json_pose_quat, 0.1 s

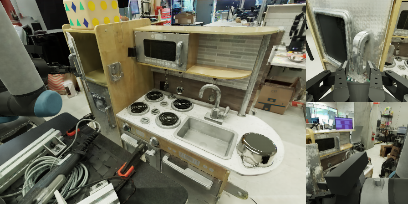R 411 344 305, 90 26 -34, 28 -96 0, 35. Camera 163 -341 514, 64 55 -54, 62 -78 -5
{"arm": {"position": [0.411, 0.344, 0.305], "rotation": [0.080, -0.810, -0.116, -0.569], "gripper": 0.035}}

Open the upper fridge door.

{"arm": {"position": [0.407, 0.308, 0.311], "rotation": [0.125, -0.804, -0.182, -0.552], "gripper": 0.006}}
